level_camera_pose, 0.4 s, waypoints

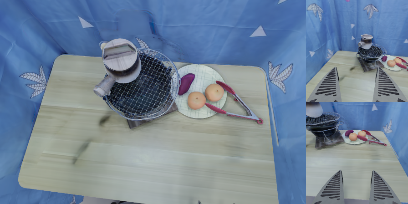R 161 554 -155, 4 68 73, 100 0 -6, 91. L -175 377 -130, -7 44 90, 100 0 8, 119. Base. Camera 679, -5 95 30, 100 5 0
R540638211504568573600500494091 L456594217493544590600500508119 B500500500

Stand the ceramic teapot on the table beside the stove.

R540638211505569572600500494091 B520498500
